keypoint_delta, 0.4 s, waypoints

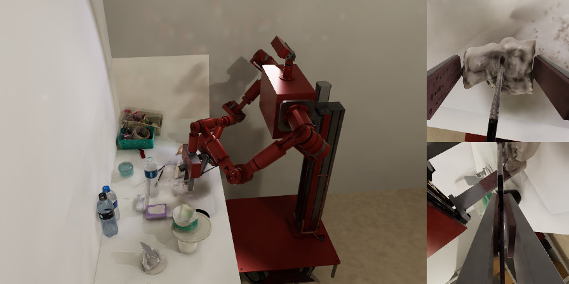R -61 1133 1402, -34 35 -87, 49 86 16, 4. L -116 1178 1379, -13 99 -4, -31 0 95, 68. Camera 1260, 0 56 83, 100 0 0

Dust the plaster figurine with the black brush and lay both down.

R503497507505508500501500499 L501500499511499463485501541
